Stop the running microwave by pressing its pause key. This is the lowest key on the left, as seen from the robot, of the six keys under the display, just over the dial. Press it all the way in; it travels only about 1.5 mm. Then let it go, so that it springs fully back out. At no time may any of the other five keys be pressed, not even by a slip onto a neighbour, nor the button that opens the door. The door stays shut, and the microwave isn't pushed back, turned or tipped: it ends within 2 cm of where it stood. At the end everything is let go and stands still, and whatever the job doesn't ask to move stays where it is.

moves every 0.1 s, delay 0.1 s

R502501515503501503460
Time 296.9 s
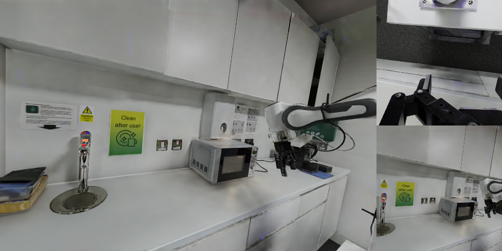C505 R631567422535593492421525444088e699488352

R503502530507501506460
R506503544510502508460
R509502537508501506460
R511502539509501506460
R511501542510500507460
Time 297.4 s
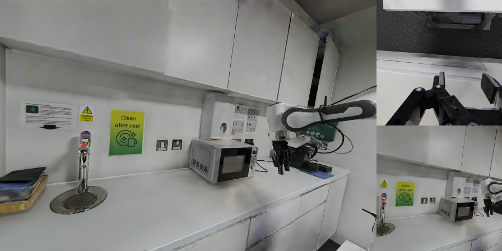C505 R631568434527596499417522448045e699487353

R512501547512500508460
R512500537509500506465
R513500537510500507475
R512500540511500507485
R513500546512500508495
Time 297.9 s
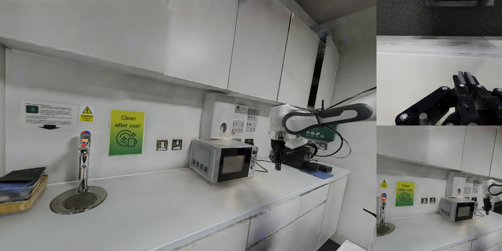C505 R631570449517598510414519453000e699487353

R513499535509499506500
R513500536510499506500
R512500540511499506500
R513501546512500507500
R512501536509500505500
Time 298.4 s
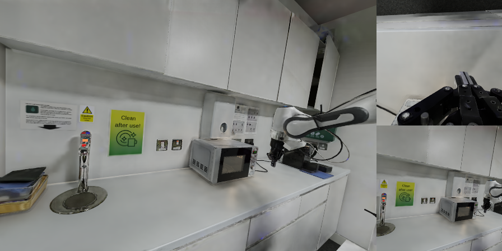C505 R633570464506597522411516457000e699487354

R512502538509500505500
R510502542510500506500
R510503548511500507500
R510504538508499505500
R510504540508499505500
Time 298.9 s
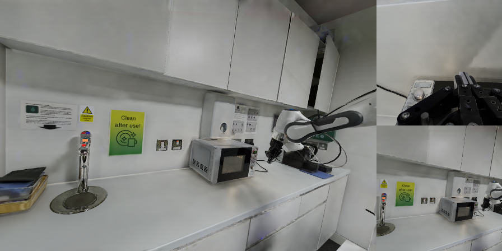C505 R635571479497594534409511460000e698487357

R509503543510500506500
R510503548511500507500
R510504538508500504500
R510505539508500504500
R509503543510500506500
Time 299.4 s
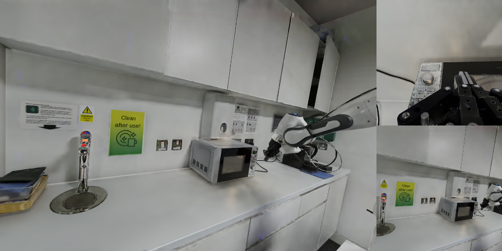C505 R637572493489589544407507463000e696486364

R509503547511500507500
R509504539508500505500
R508505534507500504500
R505502530506500504500
R504500529506500504500
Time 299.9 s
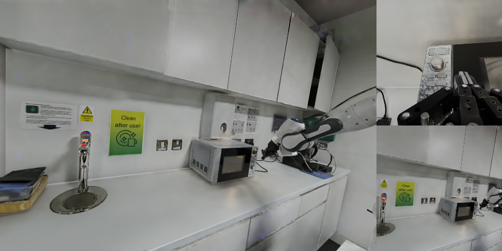C505 R639573506483582554406503465000e694486371

R504499527505500504500
R504499524504499503500
R503499521503499502500
R501499518503499502500
R500498517503499502500
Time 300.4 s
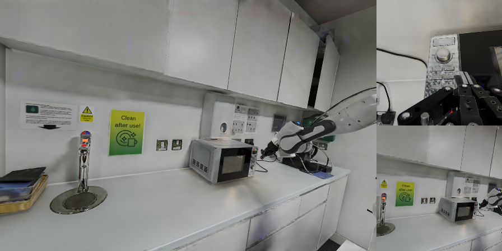C505 R641574513480579558406501466000e693486376

R499498516503499502500
R499499516502499502500
R499499513
R499498510
R499498508
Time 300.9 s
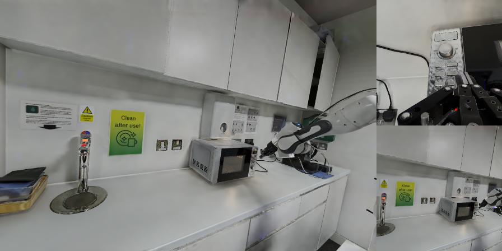C505 R641574516478577560406499467000e692486379

R498497506
R498498506
R499498505
R499498505
R500499504
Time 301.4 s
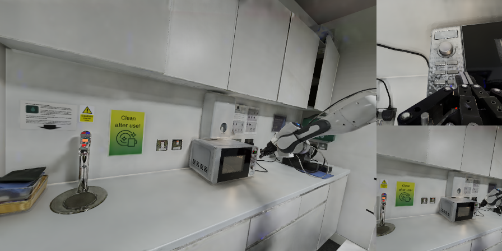C505 R640574517478577560406499466000e692486379

R500500502
hold
hold
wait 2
R499513505
R499527510
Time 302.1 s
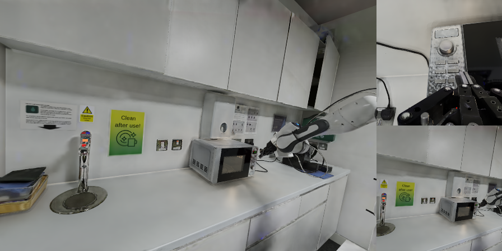C505 R640574518477577560406499466000e691487382

R498534513
R497540517
R496537518
R495531519
R494523519
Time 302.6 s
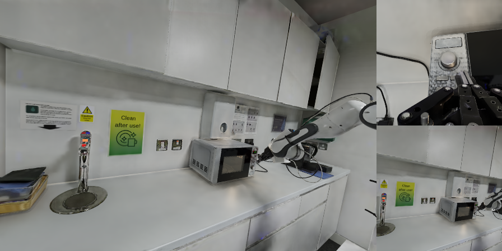C505 R640587522478577560406499466000e686489390

R492517518
R492511516
R494507513
R495503511
R496501510
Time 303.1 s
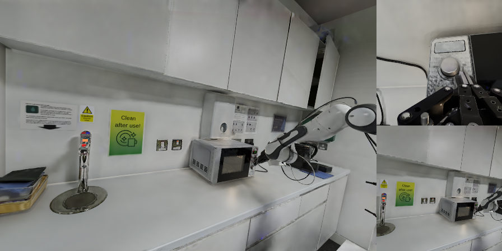C505 R637592527478577560406500466000e682491397

R497499509
R497499508
R497500507
R497500506
R498501505
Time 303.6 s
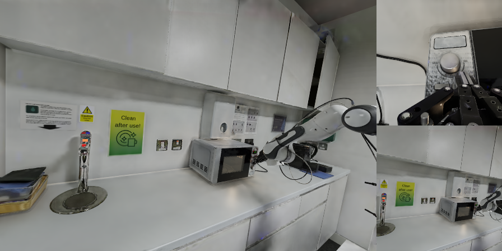C505 R636592530478576560406500466000e681492399

R498501504
R498501504
R498500504
R498500503
R498500502
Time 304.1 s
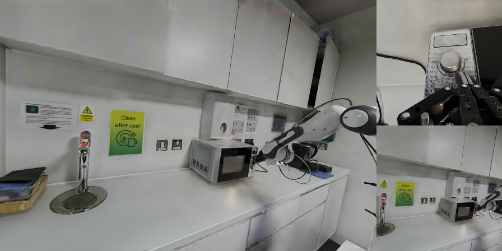C505 R636592531478576561406500465000e681493400

R498500502
R498500502
R498500502
R498500502
R499500502
R499500502
R499499502
R499499502
R499499502
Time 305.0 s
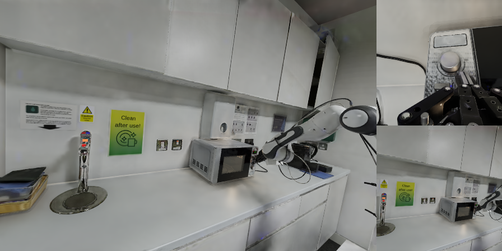C505 R636592531478577560406500465000e681493400

R498499502
R498499502
R504495488501501500540
R509490475501501500540
R509489472501500500540
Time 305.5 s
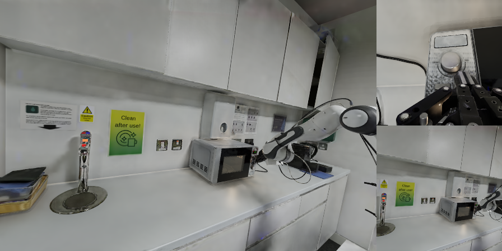C505 R637592531478577560406500466013e682492398

R512474456501500501540
R517460444500500501540
R520452441500501501540
R521449440499501502540
R518465451498501502537
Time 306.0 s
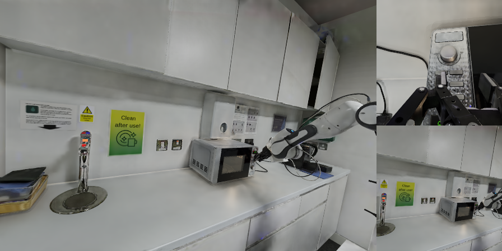C505 R639579521478576561406501465059e688488388

R515482463498501501528
R511497473498501500518
R509505481498501500509
R507506485
R506505486
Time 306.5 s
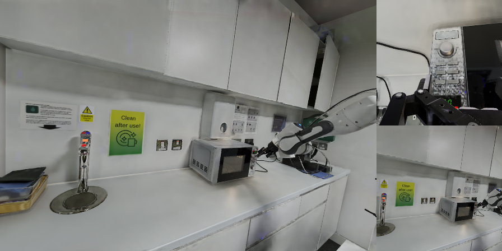C505 R642574515478576561406500466087e693486377

R505502488
R504499491
R502497494
R501498497
hold
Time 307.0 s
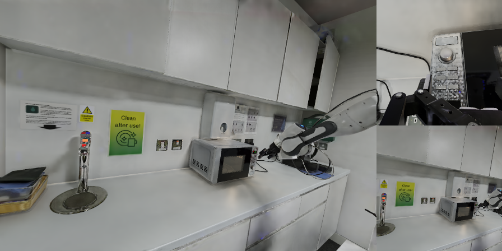C505 R643574512478577560406500466087e695486375

hold
R499501502
R499501502
R499501502
R499501502
R499501502
R499501502
R499501502
R499501502
R500501503
R500501503
R500500503
R499499502
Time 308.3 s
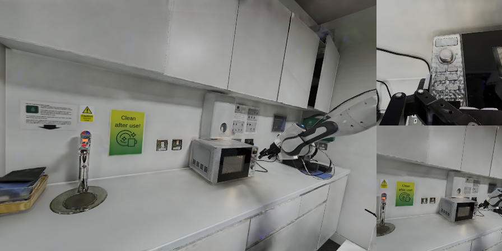C505 R643575511478577560406500466087e695486375

R499498502
R499499502
hold
hold
hold
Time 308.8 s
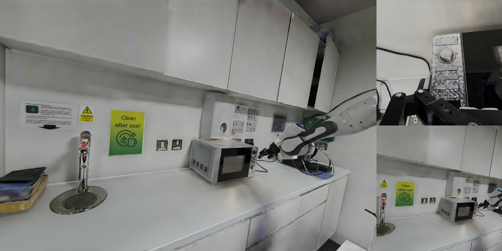C505 R643575512478577560406500466087e695486375

hold
hold
hold
hold
hold
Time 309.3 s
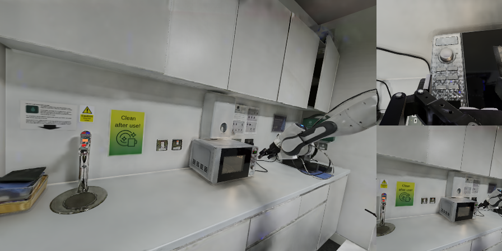C505 R643575512478577560406500466087e695486376

done
